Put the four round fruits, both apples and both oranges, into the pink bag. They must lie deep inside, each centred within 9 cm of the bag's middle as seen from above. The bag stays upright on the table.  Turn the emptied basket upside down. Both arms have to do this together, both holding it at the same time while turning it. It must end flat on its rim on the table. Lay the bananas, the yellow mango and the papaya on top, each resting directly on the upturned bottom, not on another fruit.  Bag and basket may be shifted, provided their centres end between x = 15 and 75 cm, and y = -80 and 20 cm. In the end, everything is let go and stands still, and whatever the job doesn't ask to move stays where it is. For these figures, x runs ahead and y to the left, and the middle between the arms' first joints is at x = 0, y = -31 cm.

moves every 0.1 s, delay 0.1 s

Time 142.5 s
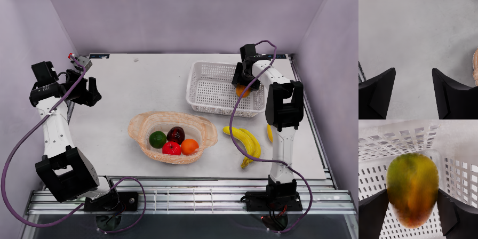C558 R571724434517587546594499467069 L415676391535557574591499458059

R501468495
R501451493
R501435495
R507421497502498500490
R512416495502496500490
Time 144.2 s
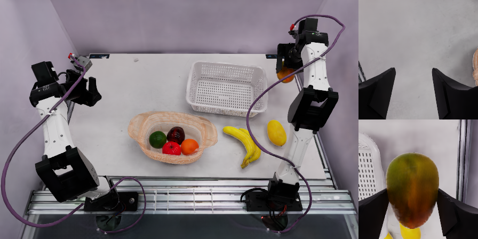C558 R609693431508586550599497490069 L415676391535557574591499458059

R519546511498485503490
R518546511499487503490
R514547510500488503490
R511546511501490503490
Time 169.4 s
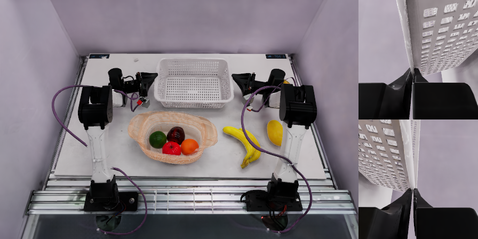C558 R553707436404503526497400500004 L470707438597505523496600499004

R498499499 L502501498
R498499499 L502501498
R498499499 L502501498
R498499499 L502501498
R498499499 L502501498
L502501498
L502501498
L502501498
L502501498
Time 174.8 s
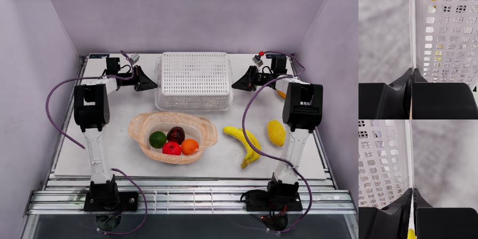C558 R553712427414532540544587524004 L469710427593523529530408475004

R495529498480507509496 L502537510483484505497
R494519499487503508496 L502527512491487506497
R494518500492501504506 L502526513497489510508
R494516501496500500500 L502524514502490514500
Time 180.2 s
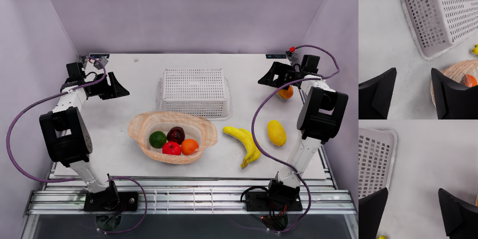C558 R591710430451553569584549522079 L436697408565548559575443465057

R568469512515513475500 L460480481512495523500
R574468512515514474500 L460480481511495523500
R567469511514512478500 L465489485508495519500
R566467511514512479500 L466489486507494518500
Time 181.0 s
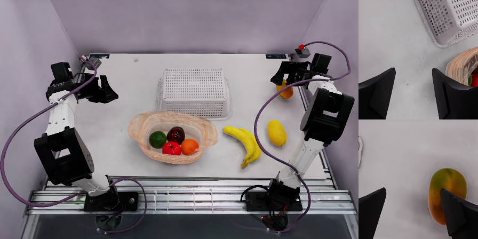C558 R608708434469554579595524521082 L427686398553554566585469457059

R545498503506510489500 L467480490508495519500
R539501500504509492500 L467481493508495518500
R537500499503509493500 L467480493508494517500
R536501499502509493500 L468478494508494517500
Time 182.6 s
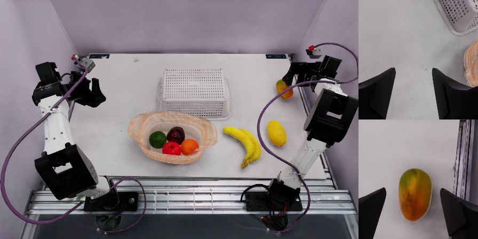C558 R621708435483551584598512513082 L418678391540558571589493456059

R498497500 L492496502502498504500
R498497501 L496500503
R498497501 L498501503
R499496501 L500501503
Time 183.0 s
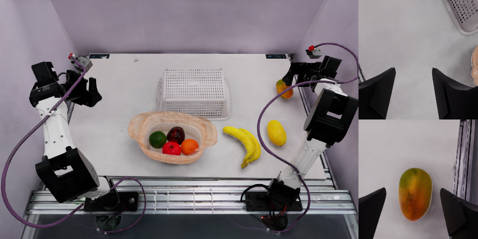C558 R621708435483552584598512513082 L415676390535558573591498458059

R499497501 L501500503
R499497501 L501501503
R499498501 L501501502
R499498501 L501501501
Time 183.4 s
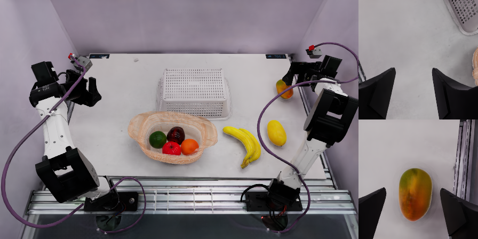C558 R621707435483551584598512513082 L415676391535558574591499458059

L501502501
L501502501
L501502501
hold
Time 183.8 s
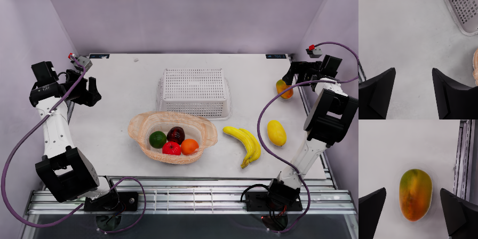C558 R621707435482551584598512513082 L415676391535558574591499458059

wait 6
R499514500500503500500
R500527499500506500500
R499537499500506500500
R499544498499506500500
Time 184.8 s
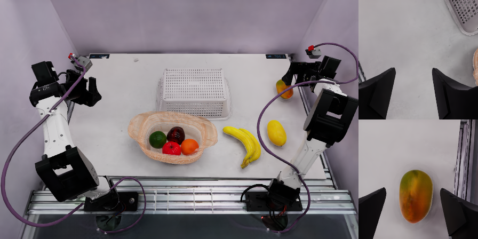C558 R620709435483550585598512513082 L415676391535558574591499458059

R501540500500505499500
R502535501501505499500
R503523501501504499500
R503519501501504498500
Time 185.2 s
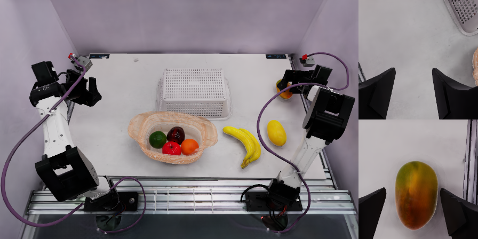C558 R619720434484551584599514511082 L415676391535558574591499458059

R502518500501503498500
R502518499500503499500
R501522497499503500500
R501522497498503500500
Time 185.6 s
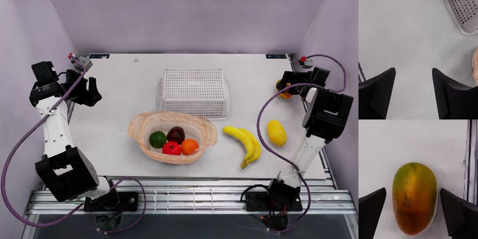C558 R619722436485550585599512510082 L415676391535558574591499458059

R500521496498503500500
R501513496499503500500
R502507496499503499500
R502505496499503499500
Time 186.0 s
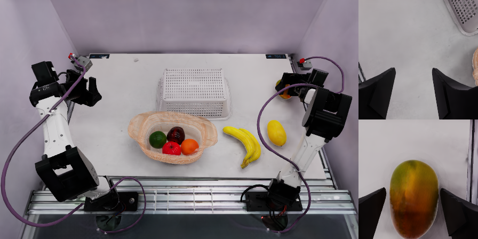C558 R619724436485550585599513510082 L415676391535558574591499458059

R502505496499503499500
R502505496499503499500
R502505496499503499500
R502505496499503499500
R502505496499503499500
R502504497
R502501499
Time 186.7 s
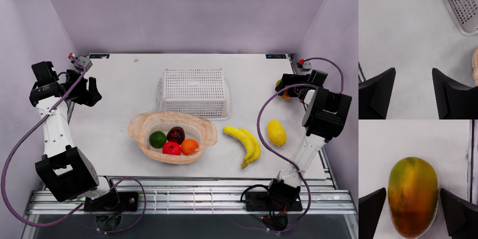C558 R619726435486551585599512509082 L415676391535558574591499458059

R501498501
R501497501
R500498501
R500498500
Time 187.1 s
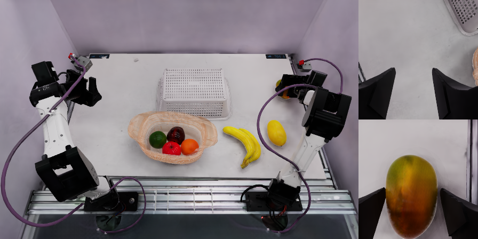C558 R620726435488551585599512507082 L415676391535558574591499458059

R500498500
hold
R500498500
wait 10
R500498500500500501460
R499498500500500501460
R500498500500500500471
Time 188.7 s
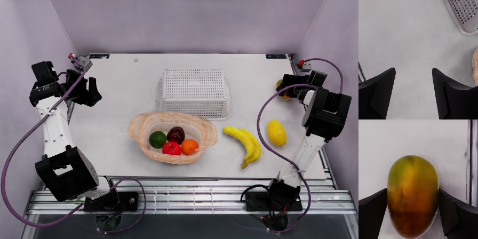C558 R620726435488551585599512507071 L415676391535558574591499458059

R500498500500500500473
R500498500500499500473
R500499500500500500473
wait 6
R499489499
R499478497
R497460495
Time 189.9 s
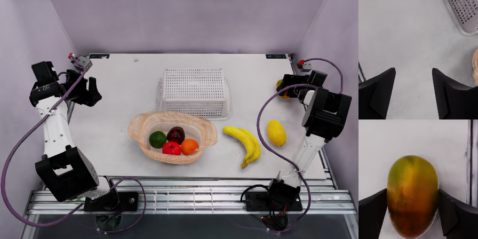C558 R619726434488551585599512507070 L415676391535558574591499458059

R495446494500499500490
R479443496497499501490
R464446497494498501490
R452465498491498502490
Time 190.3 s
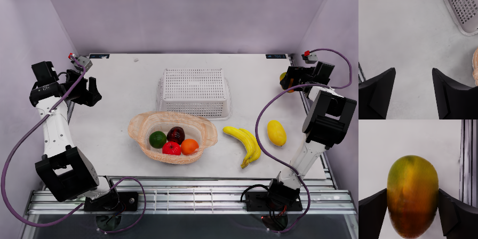C558 R617709433487550586599511508070 L415676391535558574591499458059

R449485496488500502490
R456498495487502501490
R476507495489504501490
R478502497491505499490
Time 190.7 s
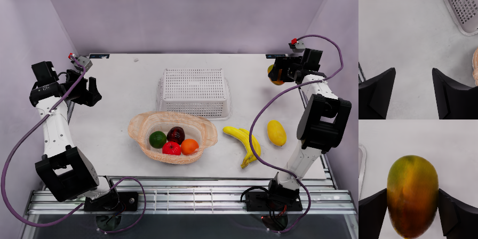C558 R599699433482555581598514513070 L415676391535558574591499458059

R476495500493506498490
R467488502493506497490
R473487504496504498490
R474487503496505498490
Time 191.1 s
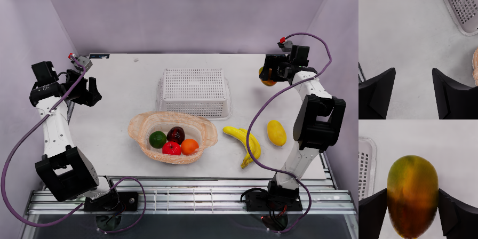C558 R589699432482562577598514511070 L415676391535558574591499458059

R476490501495507497490
R470490501494507496490
R475492502495505497490
R474493502495506497490
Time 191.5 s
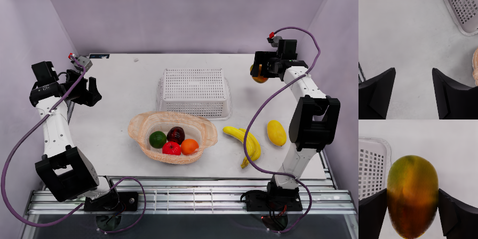C558 R578694432484565575599513510070 L415676391535558574591499458059

R476496502494508496490
R471496502493509495490
R476501503494506496490
R474508504493506496490
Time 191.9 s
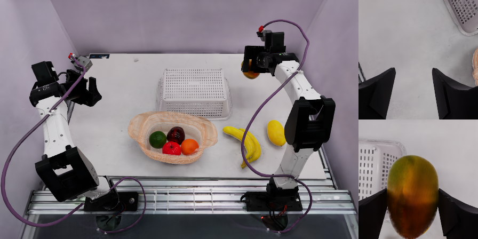C558 R567687432486565574599512508070 L415676391535558574591499458059

R476517504490508494490
R471518505489509493490
R476518504491507494490
R475517502492507494490
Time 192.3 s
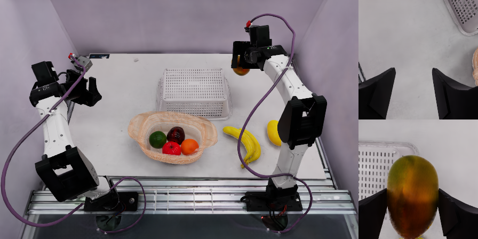C558 R556684433489568572599510506070 L415676391535558574591499458059

R477516502492509493490
R471513506493509492490
R476516505494508493490
R474520501494507493490
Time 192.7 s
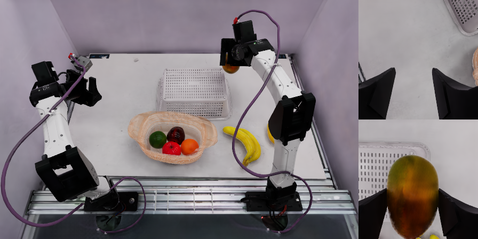C558 R545681433492570571600507504070 L415676391535558574591499458059

R477522500495508492490
R470518503497509492490
R477519504497507493490
R474520502499507494490
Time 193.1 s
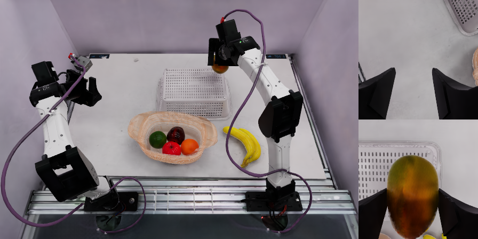C558 R534681433495571571600505501070 L415676391535558574591499458059

R475522501501507494490
R470520503503508494490
R476519505503507495490
R471518507505506497490
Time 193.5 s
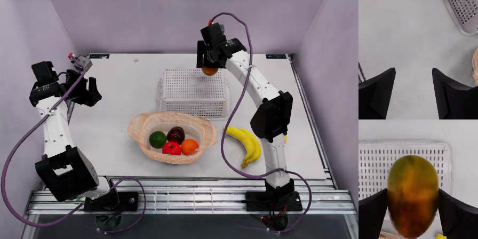C558 R523682431497570572600504500070 L415676391535558574591499458059

R472519506507506497490
R465518508509507498490
R472520509507506498490
R468523508507505499490
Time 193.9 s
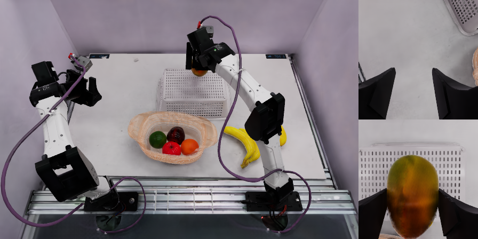C558 R513681429497565576600505500070 L415676391535558574591499458059

R468523510508505499490
R463520510510505500490
R471522509507505499490
R467525507507504500490
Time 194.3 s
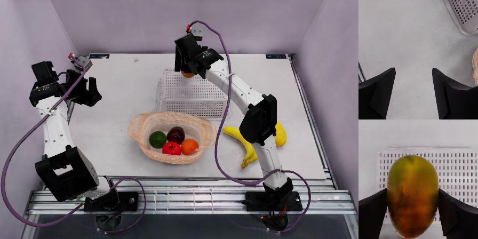C558 R502681428494559581600508501070 L415676391535558574591499458059

R469524509507504500490
R469521511509504501490
R474528510507504500490
R481532510505505499490
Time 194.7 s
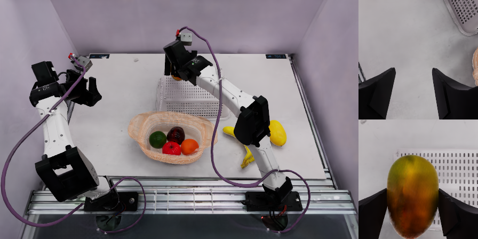C558 R492683427491554583599511503070 L415676391535558574591499458059

R491535510503505498490
R497538511502506497490
R499539509501505496490
R499535509501505497490
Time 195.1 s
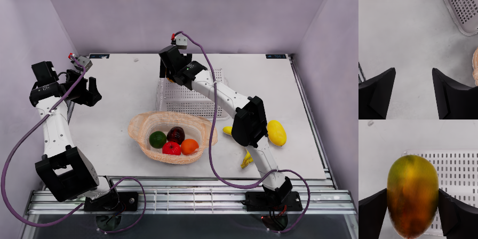C558 R488687428490552585599513504070 L415676391535558574591499458059

R499533508501505497490
R499533507501505497490
R499534507501505496490
R499533506501504496490
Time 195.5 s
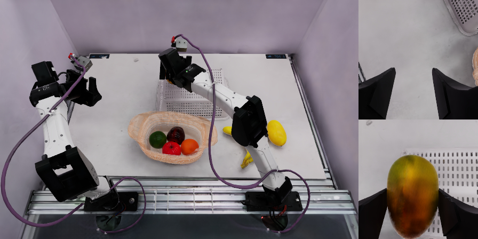C558 R487690428490551585599513503070 L415676391535558574591499458059

R500529506501504496490
R501528506500504496490
R501525506500504496490
R501524506500504496490
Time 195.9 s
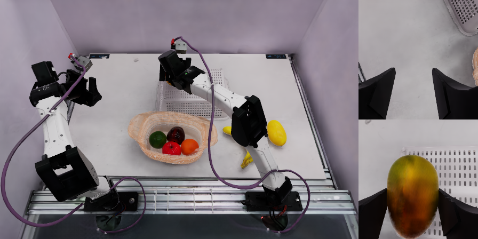C558 R487692429490551586599513503070 L415676391535558574591499458059

R502523506500504496490
R502523506500504496490
R501522505500504496490
R501516503500503497490
